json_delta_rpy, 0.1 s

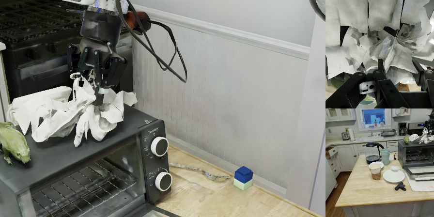R 599 -274 293, 18 29 -94, -87 50 -2, 45. Camera 390 482 660, 8 -89 -45, -100 -8 0

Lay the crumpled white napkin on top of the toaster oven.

{"arm": {"position": {"x": 0.1, "y": 0.1, "z": 0.3}, "grip": 0.06}}
